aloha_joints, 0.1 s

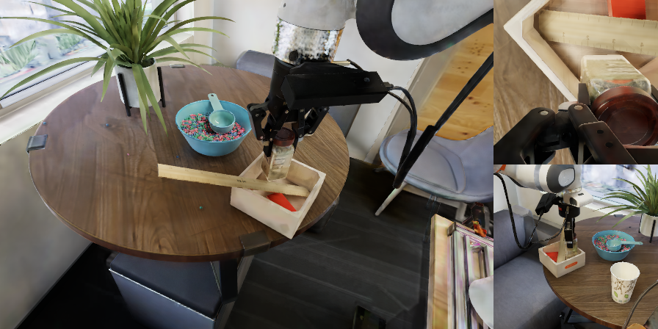R joints -23 3 39 -115 -4 117 58, 544 145 103, 0 -2 -100, 66 75 -1, 44. Camera 423 523 399, 33 -67 -66, -85 -51 10
[-0.407, 0.057, 0.687, -2.006, -0.077, 2.046, 1.011, 0.50]

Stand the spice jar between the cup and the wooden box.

[-0.419, 0.009, 0.666, -1.891, -0.019, 1.893, 0.940, 0.05]
